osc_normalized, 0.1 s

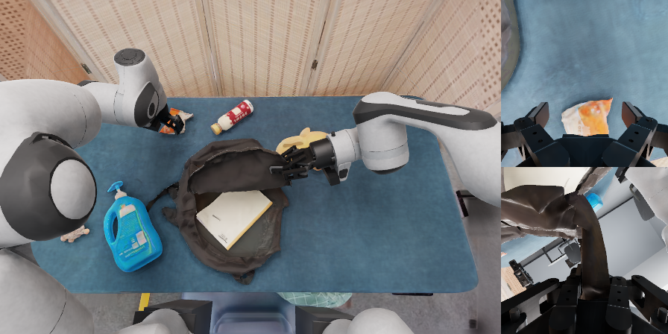R 436 -38 210, -27 94 -20, -83 -12 55, 10. L 622 328 82, 2 5 -100, 23 97 5, 85. Camera 150 6 878, 40 3 -92, 5 -100 -1

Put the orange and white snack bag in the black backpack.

[0.000, 0.000, 0.000, 0.000, 0.000, 0.000, 1.00, 0.018, 0.000, -0.002, 0.000, 0.000, 0.000, -1.00]
